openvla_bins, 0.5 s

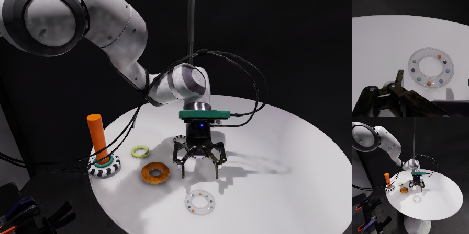R 67 173 655, 0 92 -39, -100 0 0, 88. Camera 525, -1 -87 -49

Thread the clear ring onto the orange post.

127 157 119 128 128 128 255
